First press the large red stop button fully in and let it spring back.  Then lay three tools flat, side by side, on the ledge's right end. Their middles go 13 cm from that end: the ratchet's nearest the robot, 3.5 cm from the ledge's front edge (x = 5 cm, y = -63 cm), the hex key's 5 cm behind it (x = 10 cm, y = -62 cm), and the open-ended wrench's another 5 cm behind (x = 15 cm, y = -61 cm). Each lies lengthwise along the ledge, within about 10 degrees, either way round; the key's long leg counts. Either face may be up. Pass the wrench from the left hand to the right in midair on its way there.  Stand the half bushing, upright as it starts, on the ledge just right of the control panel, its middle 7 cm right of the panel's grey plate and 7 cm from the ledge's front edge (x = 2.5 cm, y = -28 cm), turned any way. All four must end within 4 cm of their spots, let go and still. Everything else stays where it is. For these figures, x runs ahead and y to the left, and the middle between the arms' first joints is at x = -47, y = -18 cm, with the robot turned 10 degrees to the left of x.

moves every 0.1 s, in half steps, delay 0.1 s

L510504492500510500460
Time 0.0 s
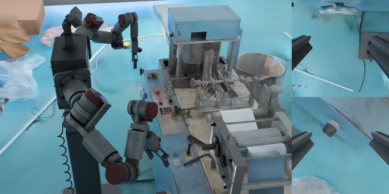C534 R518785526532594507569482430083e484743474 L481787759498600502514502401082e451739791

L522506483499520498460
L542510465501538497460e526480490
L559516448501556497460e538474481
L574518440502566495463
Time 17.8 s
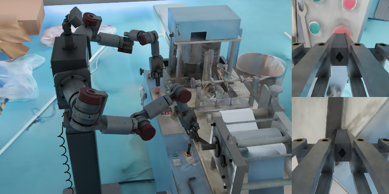C534 R572814600538593501434527430000e492749560 L521803724508600501406508468000e473735766

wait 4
R500496500497496499540
R502492499493492498540
R504490505486484497540
R505486509481478494534
R506490515476472494520
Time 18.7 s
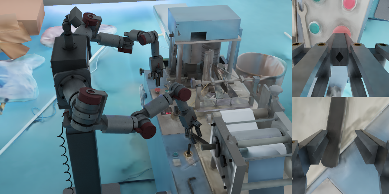C534 R573813600539592497441522422049e493748561 L521803724508600501406508468000e473735766

R510498520474466493509
R510504522476468492500
R510508520476472494500
R505514513483480496500
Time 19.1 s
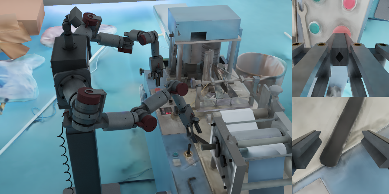C534 R575814603545589489462508408063e492745566 L521803724508600501406508468000e473735766

R500518511490488497500
R494518500495498498500
R491512493497504499500
R485504489500510500500
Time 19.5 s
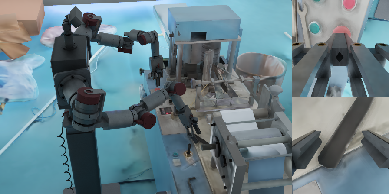C534 R575816604548587487468503405063e490744568 L521803724508600501406508468000e473735766

R478502482502516499500
R473500480504518499484
R471502479504518499484
R474504482504516499490
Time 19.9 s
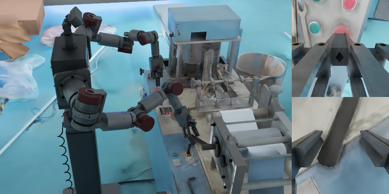C534 R570816600546587482455506411048e488748568 L521803724508600501406508468000e473735766

R475502486506514498500
R483500489504510499500
R488502492502508499500
R494500496
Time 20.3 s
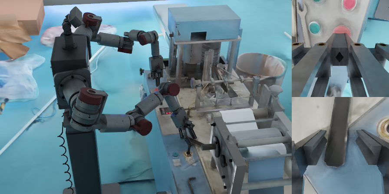C534 R566816598546587481448509415047e486752567 L521803724508600501406508468000e473735766

hold
hold
hold
R503500501
R506500500499500498500
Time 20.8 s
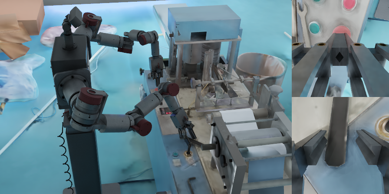C534 R566817597546587481447509415047e485752567 L521803724508600501406508468000e473735766

R512498498499502496500
R516498496496504495500
R517496494496504495500
R517494494498502494500
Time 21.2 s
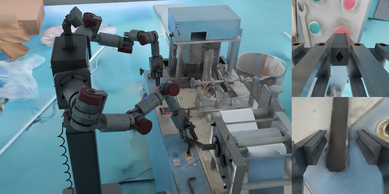C534 R568817596547585478446508416047e486751567 L521803724508600501406508468000e473735766

R513496495
R509500495
R505500496499502498460
R502500499499502498460
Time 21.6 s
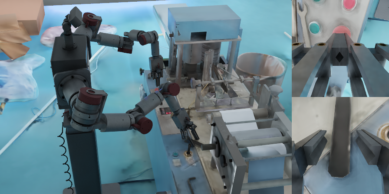C534 R570816596549584477445509417041e486750567 L521803724508600501406508468000e473735766

R501498502500500500467
R501498502500500500471
R500500500500500500471
R500500500500500500471
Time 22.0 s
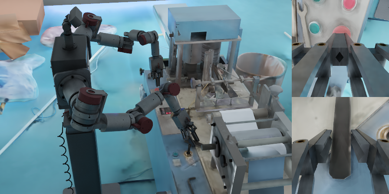C534 R570816595549584476445509417031e486750568 L521803724508600501406508468000e473735766

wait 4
R500490500
R500482500
R503472501
R503464501
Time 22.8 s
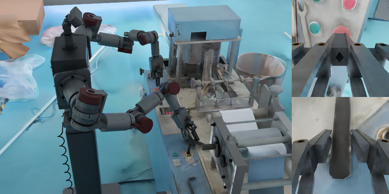C534 R570814595549584476445509417031e487750568 L521803724508600501406508468000e473735766

R496470501
R489480500
R468480501500502500490
R451476501500504500490
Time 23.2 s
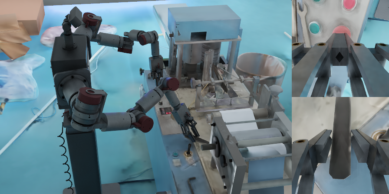C534 R569807596549584476444510417031e487749568 L521803724508600501406508468000e473735766

R439472504500506500490
R431470505500506500490
R429468503500506500490
R430468501500506500490
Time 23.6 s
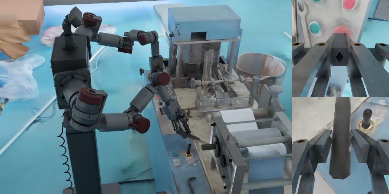C534 R556801596548584474441510420031e482752570 L521803724508600501406508468000e473735766

R443480479501510502490
R455492455501516502490
R477508417500526500490e509528460
R494522387500532500490e517534442
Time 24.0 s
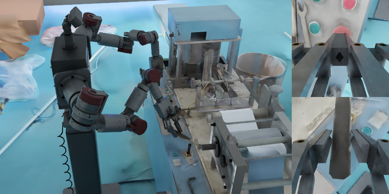C534 R544798588544584469431510428031e479757567 L521803724508600501406508468000e473735766

R502528369498532501490
R501532367498534501490
R503532366500536500490
R501532367500534500490
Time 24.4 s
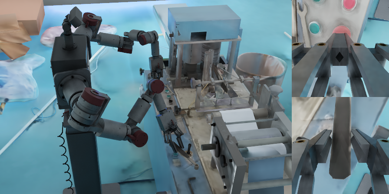C534 R544803564537584460417510445031e481763556 L521803724508600501406508468000e473735766

R501530367498534501490
R501530365498536501490
R500530376500532500490
R500530387500528500490
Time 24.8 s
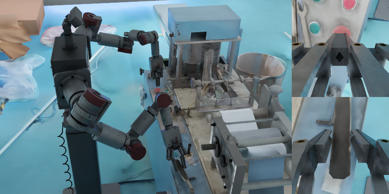C534 R544810534524584452405510470031e482768542 L521803724508600501406508468000e473735766

R499530423498520501490e490512474
R499528453498512501490e486510492
R497522482
R498514494
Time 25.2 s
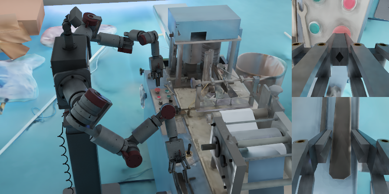C534 R544815522519584449403510480031e481770537 L521803724508600501406508468000e473735766

R500506500500500500514
R500502500500500500511
R500500500500500500508
hold
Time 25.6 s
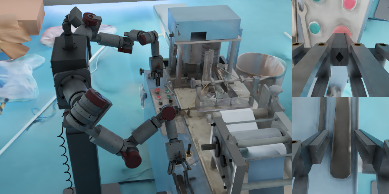C534 R544816522519584449403510480040e481770537 L521803724508600501406508468000e473735766

hold
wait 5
R500498500 L511504507500500500525
R499494503 L520508514500500500525
R496482506 L540518526500500500518
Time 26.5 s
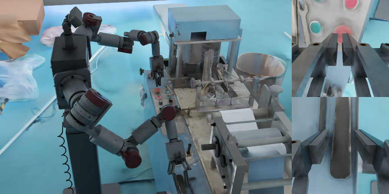C534 R544816522519584449402510480040e481770537 L522803725508600501406508467014e473735766

R493474505 L559526538
R482460503 L564526540503498501500
R471450502 L564524540
R466450500e496498517 L547516527
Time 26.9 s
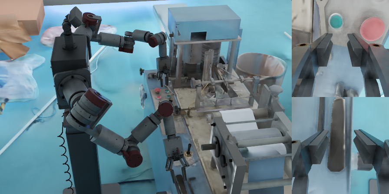C534 R541809523518584449402509480040e482770538 L534809733507600502406507468024e475733764

R463454497e489500523 L530510517
R468468501 L515506505
R477478500 L504500500
R489488500
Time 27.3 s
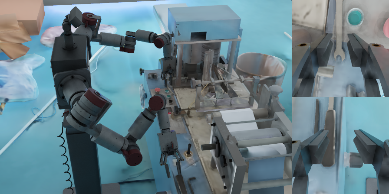C534 R533800522519584449402510480040e481769540 L540811736507600502406508467024e477731761

R499496498e492500514
R502500499e490502514
hold
hold
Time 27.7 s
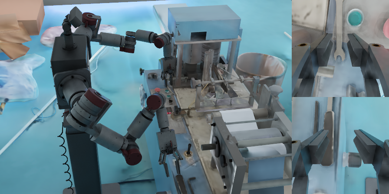C534 R533799522519584449402510480040e480769542 L540811736507600502406508467024e477731761

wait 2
L502508499
L504514500503502501500
L503524501
L504530499
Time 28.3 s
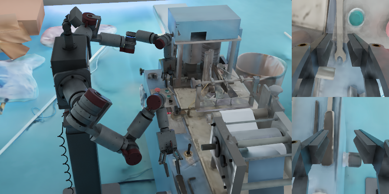C534 R533799522519584449402510480040e480769542 L541813736507600503406508468024e477731760

L500524500
L498516501
L500508500
hold
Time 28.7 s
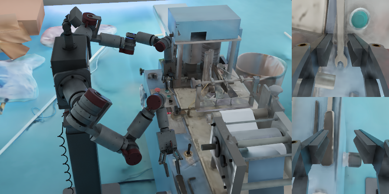C534 R533799522519584449402510480040e480769542 L541817736507600503406508468024e477733759

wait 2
L500502500
L500502500
L498504501
L498506501
L500504500
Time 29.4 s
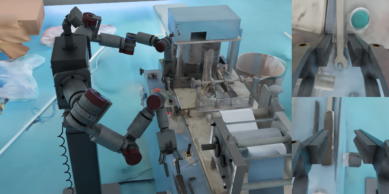C534 R533799522519584449402510480040e480769542 L541817736507600503406508468024e477733759

L500504500
L500500500
L500500500
L500500500
L498498501
L498496501
hold
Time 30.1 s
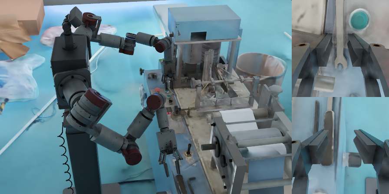C534 R533799522519584449402510480040e480769542 L541817736507600503405508469025e477733759

hold
hold
L503500501
L503498501497500499476
L500498500497500499476
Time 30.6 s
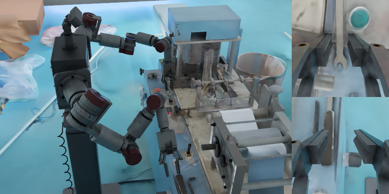C534 R533799522519584449402510480040e480769542 L541817736507600503405508469012e477733759

L501500502500500500488
L500502500501500502490
L500500500500500500490
L500500500500500500490
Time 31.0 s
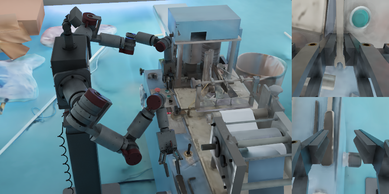C534 R533799522519584449402510480040e480769542 L541817736507600502405508469011e477733759

L500500500
hold
hold
hold
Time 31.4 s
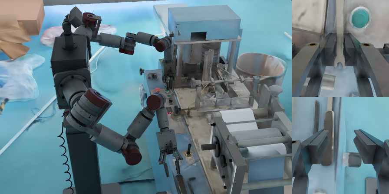C534 R533799522519584449402510480040e480769542 L541817737507600502406507468011e477733759

R499498515504500500508 L500498500
R499496530506500500508 L500494500
R499494565511500500505e490484559 L498488501
R497492593518498502500e487476580 L497482503
R495490624524496502500 L496470491
